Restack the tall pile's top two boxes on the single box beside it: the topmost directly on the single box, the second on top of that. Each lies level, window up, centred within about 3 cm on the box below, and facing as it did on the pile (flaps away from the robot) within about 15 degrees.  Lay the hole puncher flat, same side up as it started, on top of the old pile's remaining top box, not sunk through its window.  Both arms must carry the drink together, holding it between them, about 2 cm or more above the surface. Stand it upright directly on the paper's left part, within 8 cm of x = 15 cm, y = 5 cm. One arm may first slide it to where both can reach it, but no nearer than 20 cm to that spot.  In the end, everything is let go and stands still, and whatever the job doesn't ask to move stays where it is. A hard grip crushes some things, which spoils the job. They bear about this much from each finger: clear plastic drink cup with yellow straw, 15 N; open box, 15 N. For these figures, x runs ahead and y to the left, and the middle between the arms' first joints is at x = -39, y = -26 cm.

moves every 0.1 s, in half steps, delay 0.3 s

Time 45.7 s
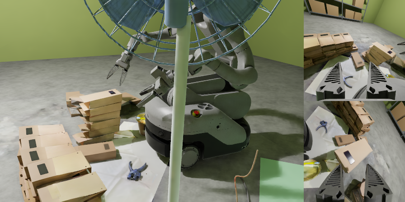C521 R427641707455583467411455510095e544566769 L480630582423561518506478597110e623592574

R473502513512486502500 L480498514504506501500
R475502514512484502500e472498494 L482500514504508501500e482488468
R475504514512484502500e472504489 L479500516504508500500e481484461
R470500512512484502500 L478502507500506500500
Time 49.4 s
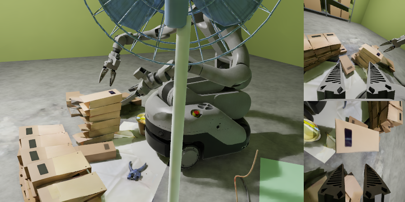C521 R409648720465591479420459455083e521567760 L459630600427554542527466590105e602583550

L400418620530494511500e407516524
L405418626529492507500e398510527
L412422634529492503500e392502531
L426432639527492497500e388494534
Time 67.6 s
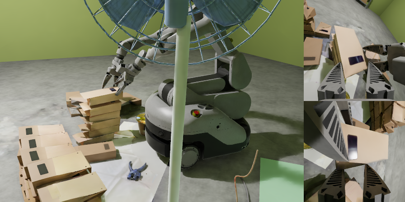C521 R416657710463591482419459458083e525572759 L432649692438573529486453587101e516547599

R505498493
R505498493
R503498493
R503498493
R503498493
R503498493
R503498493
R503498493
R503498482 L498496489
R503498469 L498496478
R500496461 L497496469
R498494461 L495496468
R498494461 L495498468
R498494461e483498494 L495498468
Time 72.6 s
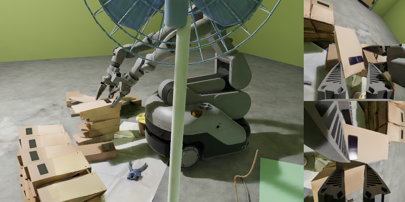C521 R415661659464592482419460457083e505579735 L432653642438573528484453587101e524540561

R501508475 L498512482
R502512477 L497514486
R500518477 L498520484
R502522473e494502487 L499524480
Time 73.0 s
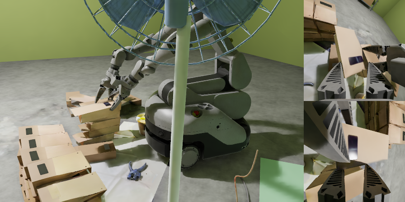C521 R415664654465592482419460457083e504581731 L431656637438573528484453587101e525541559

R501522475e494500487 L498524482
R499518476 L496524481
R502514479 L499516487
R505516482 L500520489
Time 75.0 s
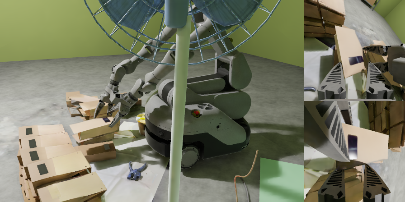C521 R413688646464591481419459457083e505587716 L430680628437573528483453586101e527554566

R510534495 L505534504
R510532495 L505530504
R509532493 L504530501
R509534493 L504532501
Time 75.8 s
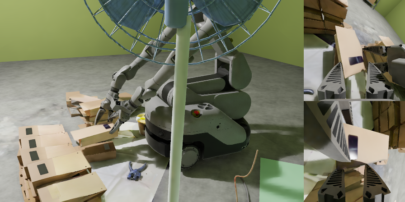C521 R414700646464591482419460457083e507589710 L431692628437573528483453586101e527562573

R505526491 L501528503
R504526491 L501530503
R504526491 L504532501
R503524493 L504528501
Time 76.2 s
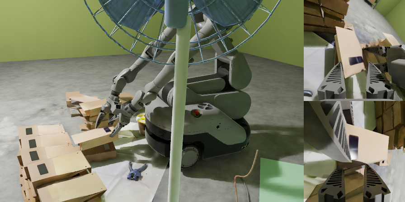C521 R414706646464592482419460457083e508590706 L431697628437573528484453587101e528566579

R503522493 L503526503
R502520494 L503524503
R501518492 L503522503
R501510492 L503514503
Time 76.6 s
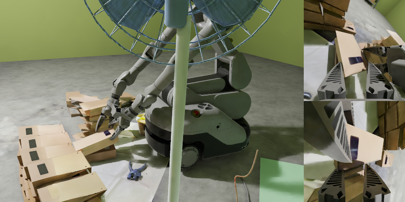C521 R415711646465592481419460457083e508590701 L431702628437573528484453587101e529569585

R501508492 L501512503
R500510494 L501512503
R500510494 L504514501
R500510494 L504514501
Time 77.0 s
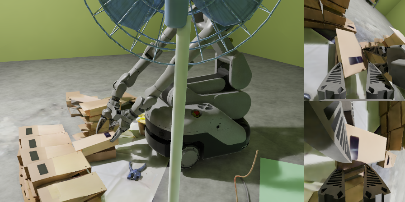C521 R415714646465592482419460457083e508590697 L431706628437573528484453587101e530572591

R501506492 L502510501
R500502496 L502506501
R497498497 L503502499
R496498499 L503502497
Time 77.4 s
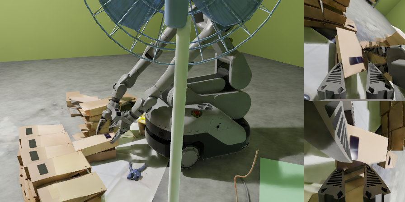C521 R415716646465592481419460457083e508589694 L431708628437573528484453587101e531574596

R496498499 L501500492
R496498499 L501500487
R496498500 L501500485
R497498501 L500500483
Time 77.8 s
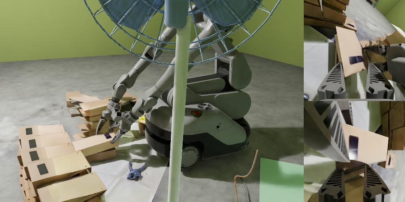C521 R415717646465592481419460456083e508589693 L432708629438573529484452587101e531574597

R497500503 L501500481
R498502506 L502500479
R499500504 L501502481
R498498499 L500502478
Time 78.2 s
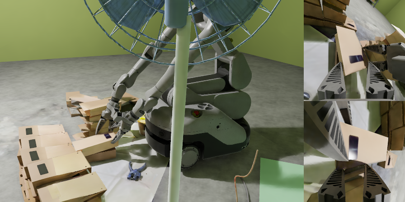C521 R414716646465592481419460456083e508589693 L432708629438573529484452586101e531574594

R497500503 L501502481
R497502507 L502500479
R497500503 L501500481
L498502482
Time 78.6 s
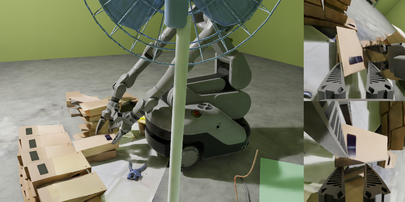C521 R414716647465592481419460456083e508589693 L433708627438573529484452586101e531574592

L497502486
L498502489
L501502496
L501502496
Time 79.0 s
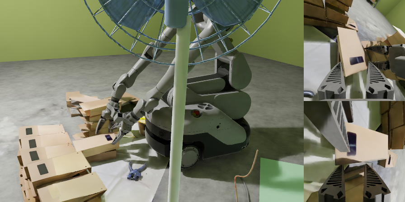C521 R414717647465592481419460457083e508589693 L433708625438573529484452586101e531573590

L500500494
L498500493
L498500495
hold
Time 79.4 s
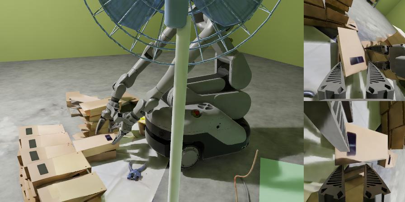C521 R414717647465592481419460457083e508589693 L434708625438573528484452586101e531573590

hold
hold
hold
R500488500 L501488503
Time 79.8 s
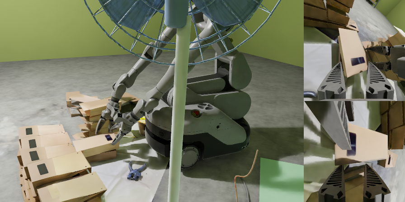C521 R414717647465592481419460457083e508589694 L433708624437573528484453587101e531573589

R500476500 L502476501
R504476512 L495468490
R504478517 L493466485
R503478514 L494468487
R503478514 L494468489
R504476512 L495468490
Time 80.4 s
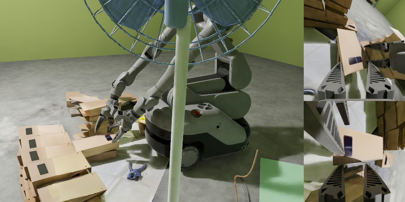C521 R413711645465591479419459457083e507589700 L434704626438573529484453587101e530570582

R503484514 L495474490
R504484512 L495476490
R504482512 L497472490
R502478511 L497468490
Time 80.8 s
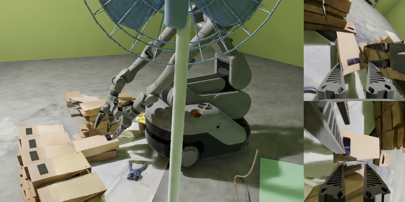C521 R413705645465591479419459457083e507589706 L434698625438573529484453587101e529566575

R504476512 L495468490
R504476512 L495468490
R502476511 L495468490
R502476511 L495468490
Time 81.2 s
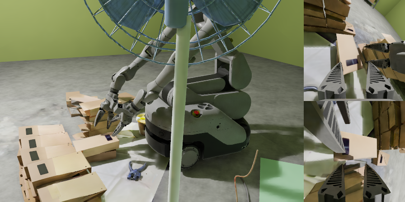C521 R413700645465591479419459457083e506589710 L434693625438573529484453587101e528562571

R502484511 L495476492
R501484513 L495476492
R503480514 L497472492
R501476513 L496468494
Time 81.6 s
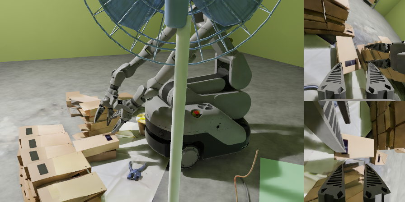C521 R413694646465591479419459457083e506588714 L434688625438573528484453587101e528558566

R503476514 L496466494
R501474513 L496466494
R501476513 L494466493
R501480513 L494472493
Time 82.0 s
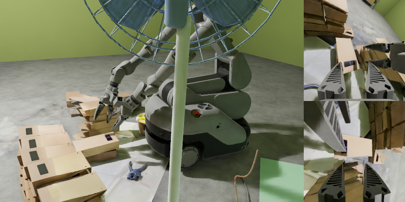C521 R413689646465591479419459457083e505587717 L434682625438573528484453587101e528555563

R501478515 L495472496
R500476517 L494470498
R499476519 L494466500
R501476520 L493466502
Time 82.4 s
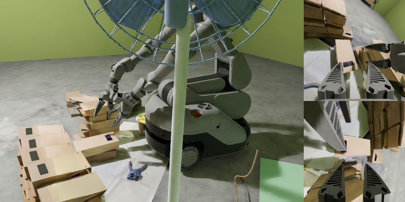C521 R413684647465591480419459457083e505585720 L435677625438573528484453587101e528551560

R501476520 L495466502
R502480518 L496472500
R502482522 L495474502e507494488
R501482524 L493474506
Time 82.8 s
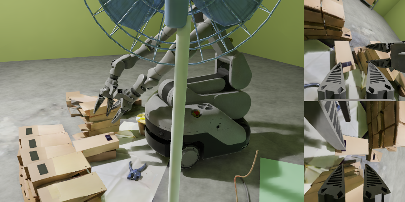C521 R413678649465591480420459457083e504584723 L435671627438573528485453587101e528548558

R503484527 L503478510
R505484526 L502478511
R504482527501500498500 L496472509
R505492521 L496480505
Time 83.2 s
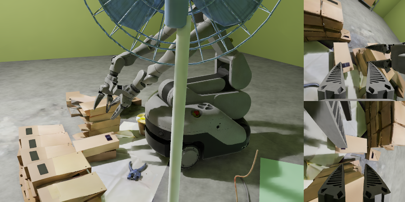C521 R412673651464591480420459457083e503582727 L434666628438573528484453587101e529546556

R504494523 L495484507
R508492524 L496482511
R506490530 L497478518
R508492531 L497480520
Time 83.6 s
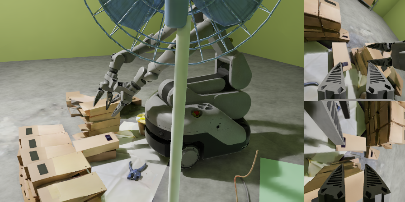C521 R412669655464591480420459457083e503580731 L435663631438573528485453587101e528544556

R505492532 L497480520
R506496524 L497486514
R506500524 L497488514
R506500528 L497488518
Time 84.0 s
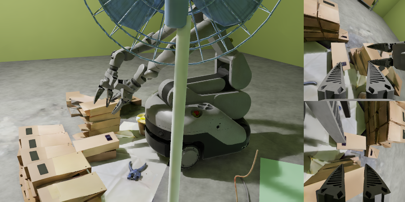C521 R411666659464591479420459457083e504578734 L435660634438573528484453587101e528544556

R506498534 L497486525
R504498534 L499488525
R504498534 L499488525
R503498531 L498490521
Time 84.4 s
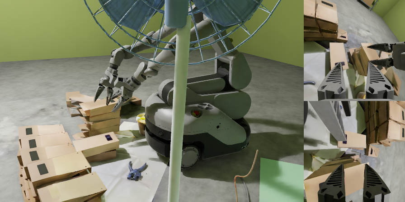C521 R411664664465591480420459457083e504577738 L435658637438573528484453587101e527543558

R503500531 L498494523
R502502533 L500496523
R504504534 L499498525
R503506536 L499498525
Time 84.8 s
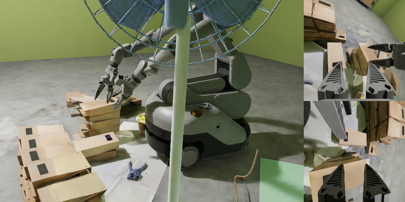C521 R411663669465591480420459457083e505575742 L435656642437573528485453587101e525543560

R503506536 L499498525
R503504536 L500500523
R502504533 L500500522
R502506533 L500500522
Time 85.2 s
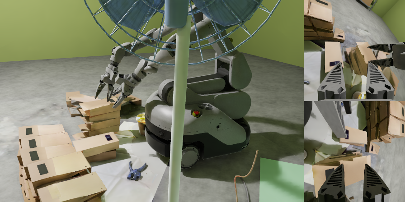C521 R410662675465591479420459457083e506573745 L435655647437573528485453587101e524544563

R502506533 L500500523
R503508537 L500502523
R503508537502498501500 L500502523503496499500
R503508537 L500502523
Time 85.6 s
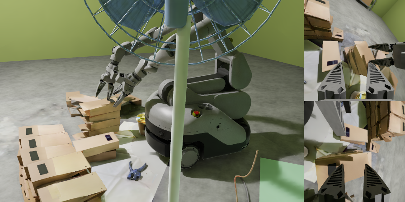C521 R410662680465591479420459457083e508570749 L435655651437573528485453587101e523545566

R505508538 L501502526
R503506531 L500502522
R503506531e512502509 L500502522
R502506533e514502509 L498502521
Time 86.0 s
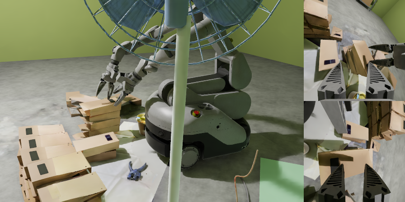C521 R409662686464591479420459456083e509568752 L435655656437573528484453587101e522547569

R511518538 L500500523
R508514540 L500500523
R503506537 L501502526
R503506537 L499502525
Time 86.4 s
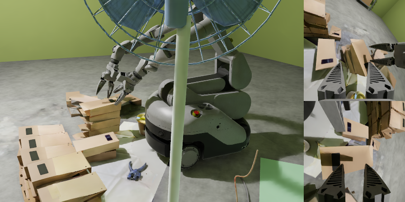C521 R409662691464591479420458456083e511567754 L435655661437573528484453587101e521548573

R503506531 L500502522
R503506531 L501502520
R502506533e511506504 L500502522
R503506536e513506505 L500502523
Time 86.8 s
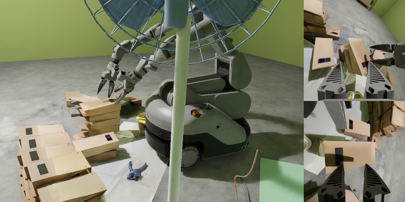C521 R408663697464591479420459456083e512566756 L435655666437572528484453587101e520549577

R518522537 L499502525
R512516535 L500502523
R502506533 L500500522
R503506531 L501502520
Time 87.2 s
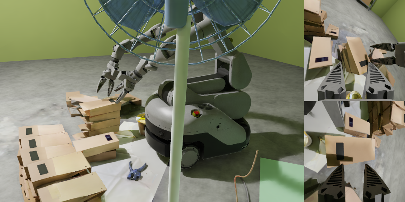C521 R408662703464591479420458456083e514565757 L435656670437572528484453587101e519550580

R503506520e509510499 L499502513
R504506519e510514497 L500502511
R516518521 L500500511
R512514524 L501500513
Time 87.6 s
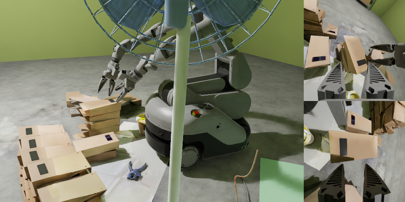C521 R407662708464591479421458456083e515564759 L435656674437572528484453587101e519550584

R505508521 L499502513
R504506519 L500502511
R504504519 L501502509
R504504517e508514495 L499500508
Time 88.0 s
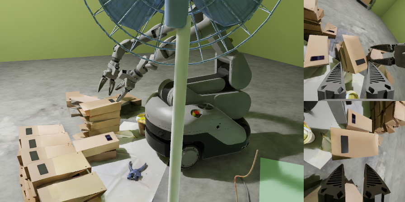C521 R407663711464591479420459456083e516565759 L435656677437572528484453587101e518551586

R504504517e509518493 L499500508
R518522513 L500502506
R514516514 L500502506
R505508515 L500502506e496492516
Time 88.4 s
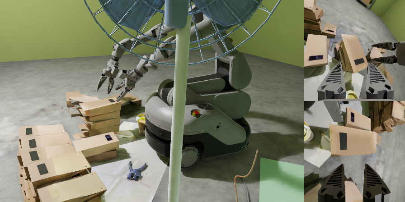C521 R406661713463591479421458456083e516566759 L435656679437572528484453587101e518551588

R505506515 L500502506e496492516
R505504515 L495496507
R503504514e505512493 L495496507
R503506514e505516491 L498500506
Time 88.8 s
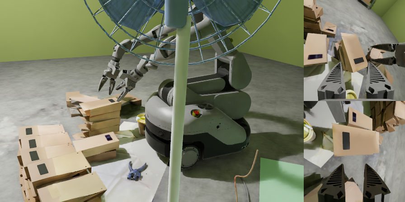C521 R407663715464591479420459456083e517567758 L436656680437573528483453587101e518551590

R515516512 L498500506
R512512513 L500500506
R508508514 L500502506
R504506512
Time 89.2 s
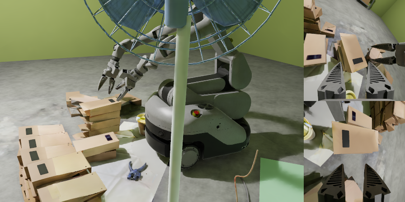C521 R406663717464591479420458456083e518568758 L435656682437573528484453587101e518550591

R503506508e501508496
R502504505
R509510504
R509508505
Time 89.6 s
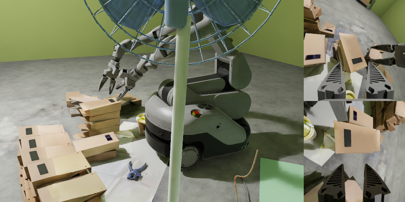C521 R407663718464591479420458456083e518568758 L435656683437572528484453587101e518550592

R507506505
R505504504
hold
hold
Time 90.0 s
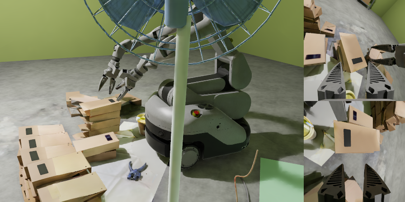C521 R407663718464591479420459456083e518569758 L435656683437573528483452586101e518550592

hold
hold
hold
hold
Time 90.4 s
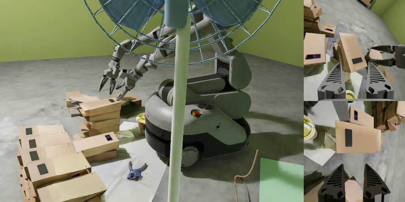C521 R408664718465591480420459456083e519569758 L435656683437573528483452586101e518551592

R498512499 L500512500
R498524499 L500524500
R498528495 L504530501
R497526492 L505530504
R497526492 L502530505
R497528492 L502530505
R497526492 L503530503
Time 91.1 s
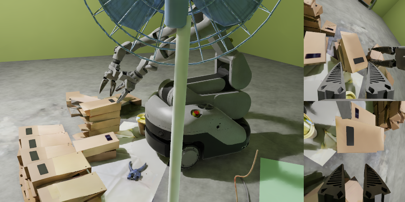C521 R408669719465592481420460456083e519571756 L435660682437573527482452586101e518553594

R497518492 L503522503
R497516490 L502522507
R499520487 L499522513
R499516487 L500518511
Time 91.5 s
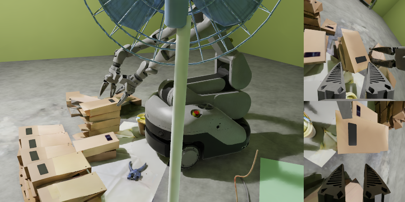C521 R408674719465592481420460456083e518574754 L435666682437573527482452586101e520556597

R503508482 L499512515
R504504478 L495510518
R508506479 L496508522
R507508488 L498504516
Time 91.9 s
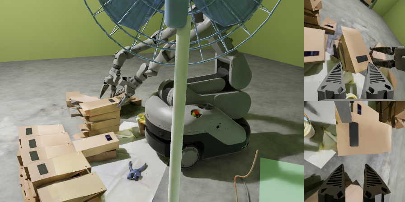C521 R408678718465592480420460456083e518576752 L434669683437573527482452586101e521558600

R509506488 L498502516e508512512
R509504486 L496500516e508514512
R510502485 L501506515
R507502488 L499504515
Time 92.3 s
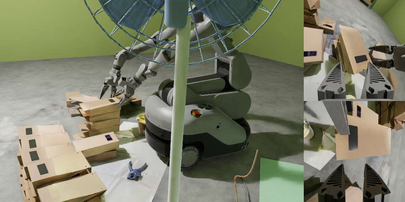C521 R409678715464591480420459456083e519576752 L432670686437573527483452586101e521558603

R506502490 L497500514
R506502490 L495498513
R506500490 L497498514
R505500491 L497498514
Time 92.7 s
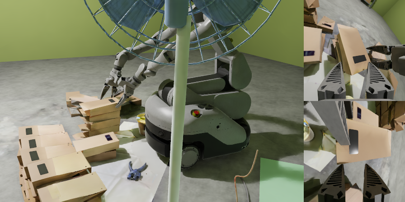C521 R410679713464591480420459456083e520577752 L432671688437573527482453586101e522560606

R505500491 L498500512
R505502493 L498500512e507510509
R503502493 L499500513e507512509
R504500491 L503506510
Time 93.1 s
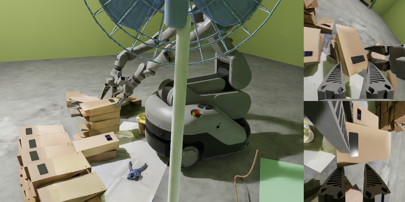C521 R412679711465591480420459456083e520577752 L430670690437573527482453586101e523560608

R506500490 L501504509
R505502491 L496500509
R505502491 L495498513
R505500491 L498498512
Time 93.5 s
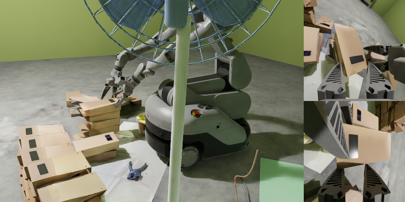C521 R412679709464591480420459456083e521577752 L430671692437573527482452586101e523561610

R505500493 L500498511
R504502495 L501498509
R502502494 L501498509
R502500494 L501496509
